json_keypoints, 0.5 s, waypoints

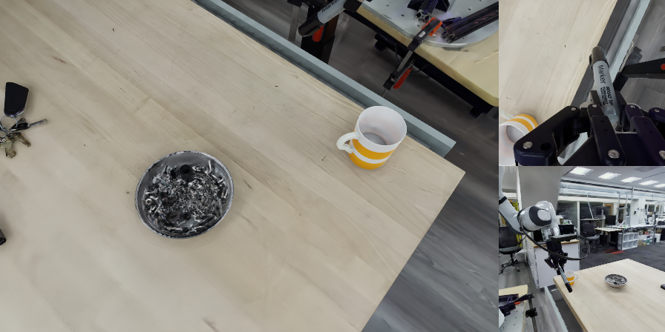R 326 84 173, 14 -26 -96, -86 -50 1, 21. Camera 759 337 548, -30 -35 -89, -75 66 -1
{"arm": {"points": [309.9, 114.9, 287.8, 344.2, 94.5, 172.8, 308.6, 73.8, 173.2]}}

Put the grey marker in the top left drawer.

{"arm": {"points": [323.1, 49.2, 247.0, 340.8, 11.7, 133.9, 320.8, 7.9, 133.9]}}
